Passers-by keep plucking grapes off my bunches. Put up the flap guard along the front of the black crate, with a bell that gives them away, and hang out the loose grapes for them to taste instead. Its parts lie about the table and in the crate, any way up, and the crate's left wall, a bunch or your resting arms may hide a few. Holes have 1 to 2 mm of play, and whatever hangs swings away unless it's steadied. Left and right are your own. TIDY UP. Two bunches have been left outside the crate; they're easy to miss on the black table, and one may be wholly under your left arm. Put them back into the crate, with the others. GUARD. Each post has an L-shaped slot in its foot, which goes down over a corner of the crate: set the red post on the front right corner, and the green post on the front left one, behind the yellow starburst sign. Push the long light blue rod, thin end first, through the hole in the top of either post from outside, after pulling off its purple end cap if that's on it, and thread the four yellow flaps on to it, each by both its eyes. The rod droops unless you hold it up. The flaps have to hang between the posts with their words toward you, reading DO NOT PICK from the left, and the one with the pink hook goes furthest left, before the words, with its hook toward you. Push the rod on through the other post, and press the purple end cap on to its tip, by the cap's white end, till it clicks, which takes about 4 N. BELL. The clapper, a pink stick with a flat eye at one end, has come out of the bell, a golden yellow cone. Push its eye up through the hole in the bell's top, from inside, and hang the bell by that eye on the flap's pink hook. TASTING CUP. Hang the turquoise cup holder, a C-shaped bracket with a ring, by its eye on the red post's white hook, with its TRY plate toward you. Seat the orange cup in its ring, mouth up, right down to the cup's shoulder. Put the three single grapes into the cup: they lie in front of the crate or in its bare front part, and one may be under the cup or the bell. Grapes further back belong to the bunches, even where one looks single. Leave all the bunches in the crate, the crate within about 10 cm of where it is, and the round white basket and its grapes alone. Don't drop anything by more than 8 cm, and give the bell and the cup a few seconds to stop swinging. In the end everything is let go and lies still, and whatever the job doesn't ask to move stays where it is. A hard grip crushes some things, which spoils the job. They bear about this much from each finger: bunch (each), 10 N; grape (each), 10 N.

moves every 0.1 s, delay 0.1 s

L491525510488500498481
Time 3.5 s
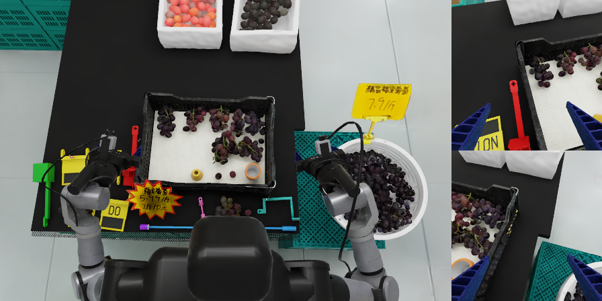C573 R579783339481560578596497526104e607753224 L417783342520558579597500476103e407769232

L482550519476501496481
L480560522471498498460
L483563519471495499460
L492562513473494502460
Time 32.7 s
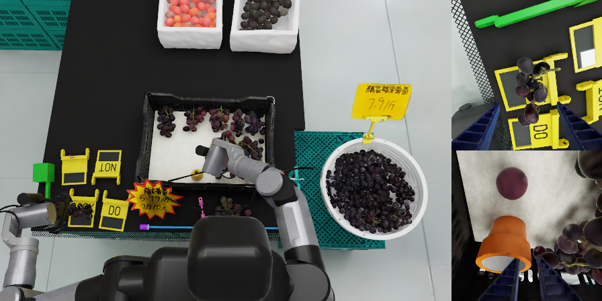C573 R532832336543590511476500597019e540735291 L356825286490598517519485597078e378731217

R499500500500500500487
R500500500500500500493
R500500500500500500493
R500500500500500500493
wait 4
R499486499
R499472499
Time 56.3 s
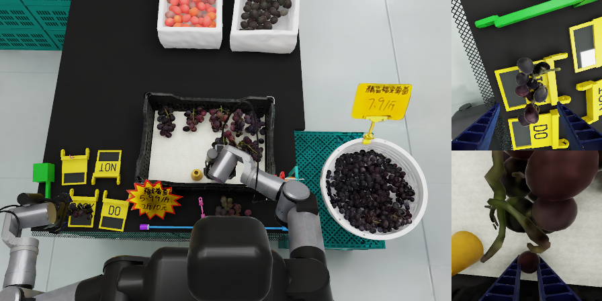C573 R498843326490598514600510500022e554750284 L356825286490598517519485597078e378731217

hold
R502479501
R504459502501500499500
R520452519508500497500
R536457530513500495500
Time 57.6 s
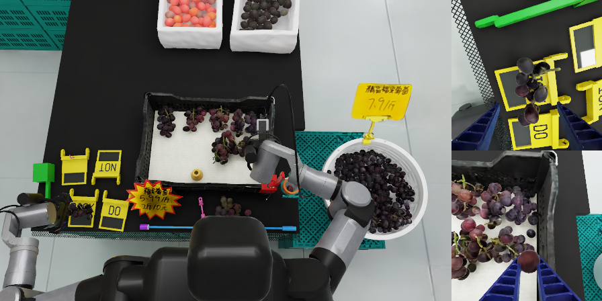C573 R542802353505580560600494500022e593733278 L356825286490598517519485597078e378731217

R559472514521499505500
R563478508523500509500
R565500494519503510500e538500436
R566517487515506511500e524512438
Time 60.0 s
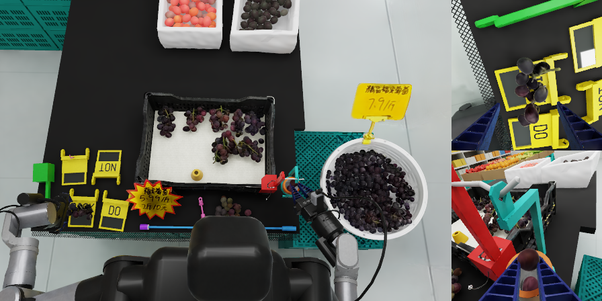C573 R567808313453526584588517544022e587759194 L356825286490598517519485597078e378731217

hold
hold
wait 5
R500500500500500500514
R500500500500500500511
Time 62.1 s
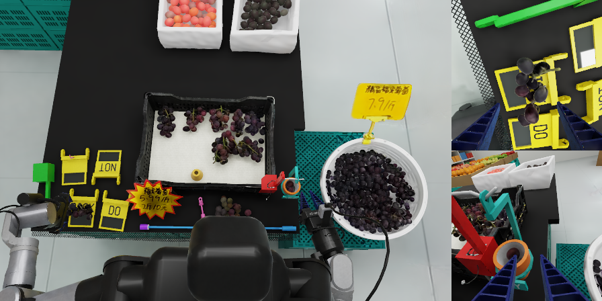C573 R578804302481530593598517514034e581750180 L356825286490598517519485597078e378731217

R469537460481498502508
R457541467484489497500
R449542475487484493500
R446541479489483491500
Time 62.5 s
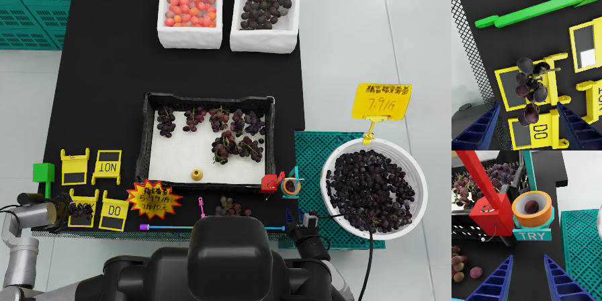C573 R565819288479552583597519513043e601736186 L356825286490598517519485597078e378731217

R442536484491481489500
R440532487492479488500
R443522492494480489500
R446515495496482490500
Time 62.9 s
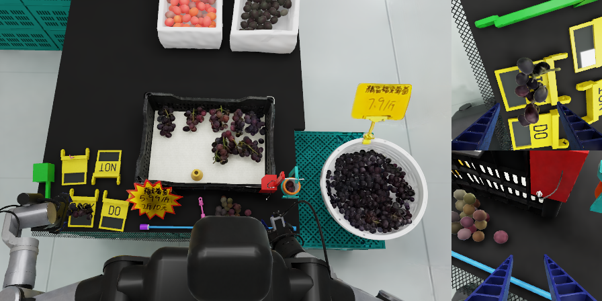C573 R543834282469567568592505538043e610744208 L356825286490598517519485597078e378731217

R467506498498490495500
R487500500500497500500
hold
hold
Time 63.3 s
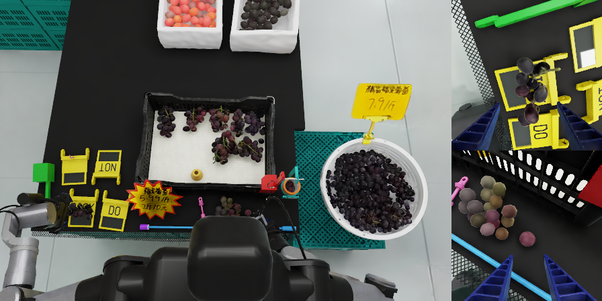C573 R532836282465570562587500549043e608751217 L356825286490598517519485597078e378731217

hold
hold
R496508506
R493514512
R493514514
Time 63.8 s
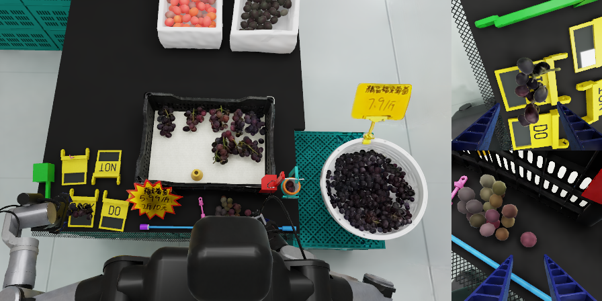C573 R531838283465570562587500548043e606752217 L356825286490598517519485597078e378731217

R496508508
R497507506
R496508507
R496507507
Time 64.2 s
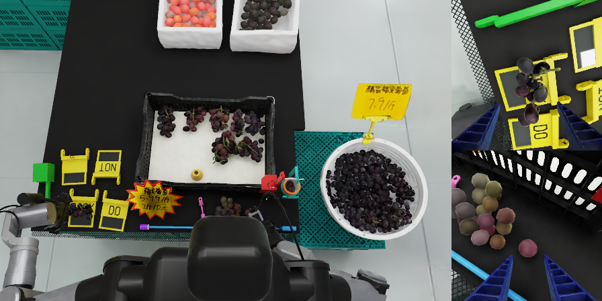C573 R529842286465570562587500548043e604756220 L356825286490598517519485597078e378731217

R497505506
R497505505
R497504504
R498502502500500499495
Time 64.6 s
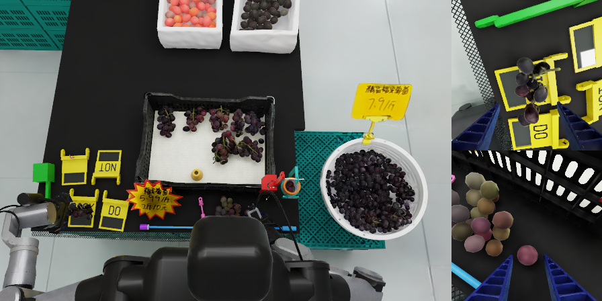C573 R528845289465570562587500548043e602758221 L356825286490598517519485597078e378731217

R498501501500500500495
R498500501500499500495
R499501502500499500495
R500501502500500500495
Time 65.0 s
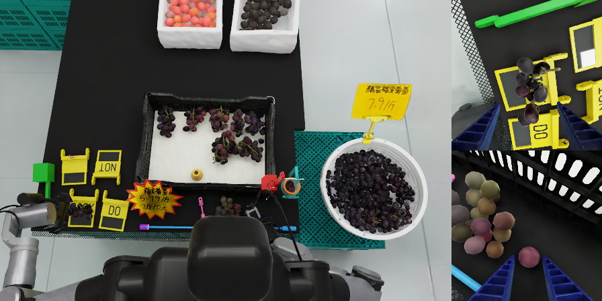C573 R528845289465570562587500549036e602758222 L356825286490598517519485597078e378731217

R500501501500500500495
R499501502500500500495
R499501502501500500495
R499500502501500500495
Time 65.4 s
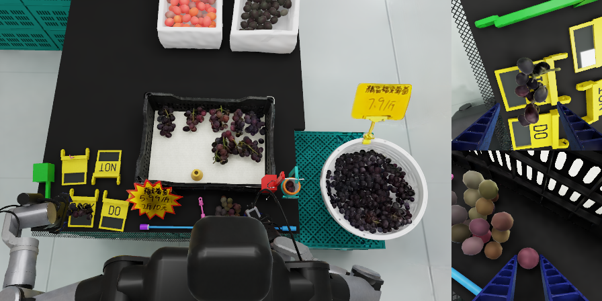C573 R528846289465570562587500549031e601759222 L356825286490598517519485597078e378731217

R500501501500500500495
R500501502500500500495
R499501502500500500495
R499500502500500500495
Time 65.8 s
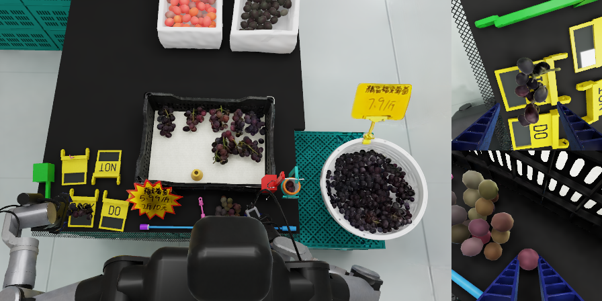C573 R527846290465570562587500549024e601759222 L356825286490598517519485597078e378731217

R500500501500500500495
R500500501500500500495
R500500501500500500495
R500500501500500500495
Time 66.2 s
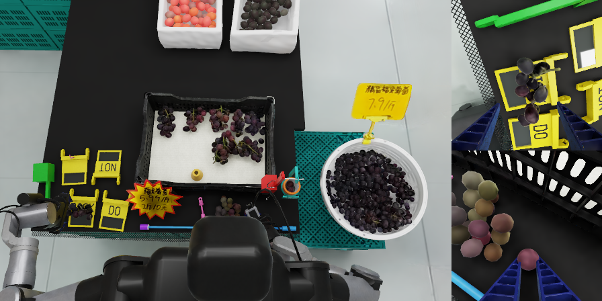C573 R527846290465570562587500549021e601759223 L356825286490598517519485597078e378731217

R500500500500500500495
R500500500500500500508
R501481500
R501461499
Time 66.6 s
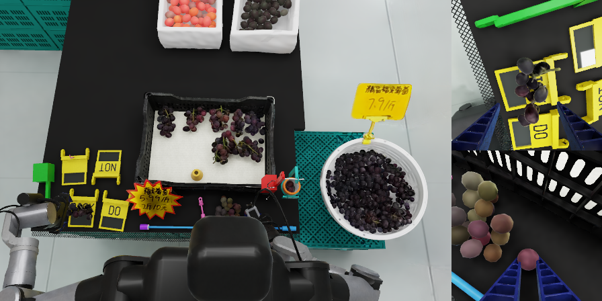C573 R528845290466571562587500549021e602758222 L356825286490598517519485597078e378731217

R512455499503501503500
R526459498504502506500
R547470496507507508500
R556473498511510511500
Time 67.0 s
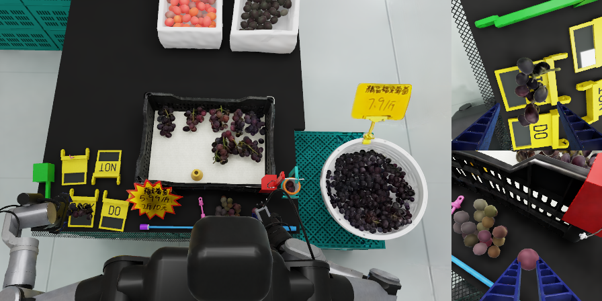C573 R535829290463565567589503546021e609748217 L356825286490598517519485597078e378731217

R551481496512516504500
R541482500514522496500
R536470505515524500500e442508427
R544463507515523503500e440501438
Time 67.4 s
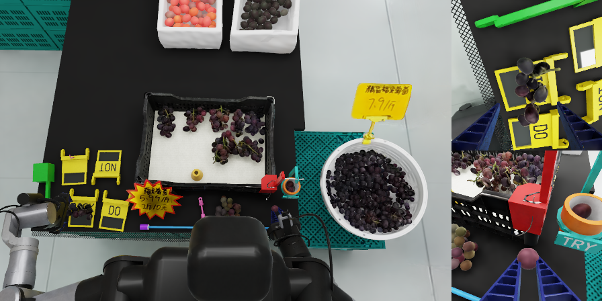C573 R553818291479547586597500524021e602742192 L356825286490598517519485597078e378731217

R543466514516519501500
R533471519516515500500
R517489529510508500500
R504504537503502500500
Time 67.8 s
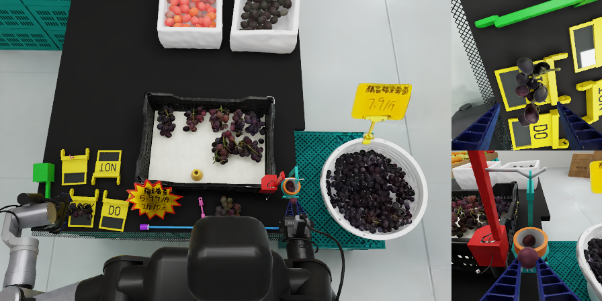C573 R567806297500527596600500500021e586745178 L356825286490598517519485597078e378731217

R501506533
R501503525e501517517
R501503512e505507511
R499500504
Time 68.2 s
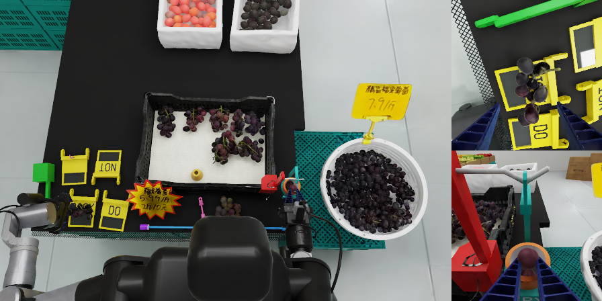C573 R568808309501525597600500498021e583754184 L356825286490598517519485597078e378731217

hold
hold
hold
hold
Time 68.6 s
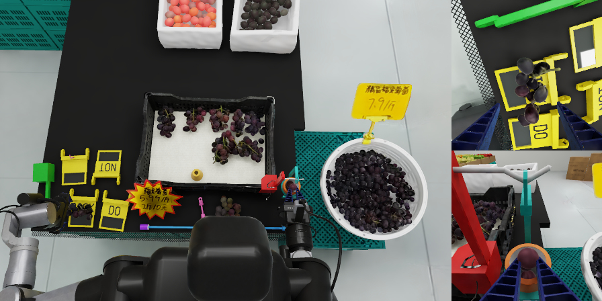C573 R568808309501526597600500499021e584755185 L356825286490598517519485597078e378731217

R500500500500500500514
R500500500500500500511
R500500500500500500506
hold
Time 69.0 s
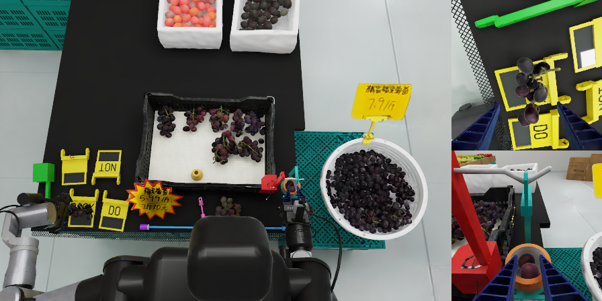C573 R568808309501526597600500499031e584755185 L356825286490598517519485597078e378731217

hold
hold
R500495482
R500490463
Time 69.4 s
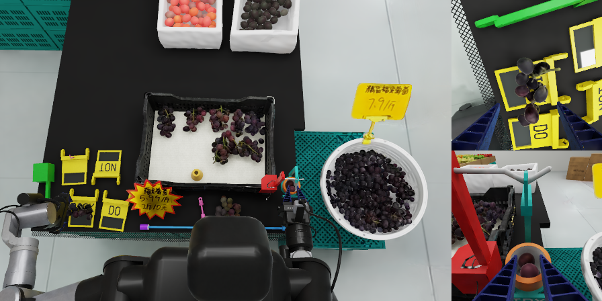C573 R568807308501525597600500499031e584753184 L356825286490598517519485597078e378731217

R491498458495495499500
R480504464492490499500
R463516474489483500509
R449529480487477500509
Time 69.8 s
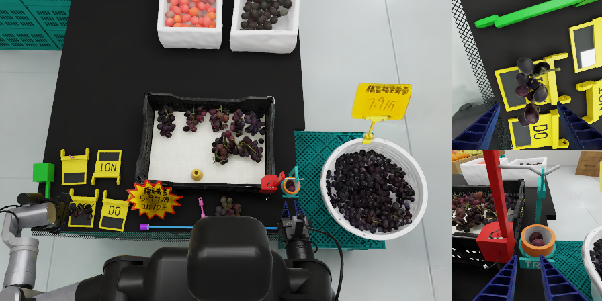C573 R561808294491532594600499510033e588743179 L356825286490598517519485597078e378731217

R444530487488474499533e541503538
R444529491490472498528e558505565
R450525494491472494540
R456520497492473490539
